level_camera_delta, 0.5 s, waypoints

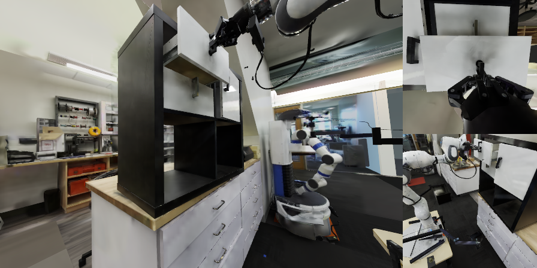R 69 -400 523, -78 18 59, -61 -4 -79, 12. Camera 265, 0 -5 100, 100 5 0

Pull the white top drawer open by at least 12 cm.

R547499460501500500488
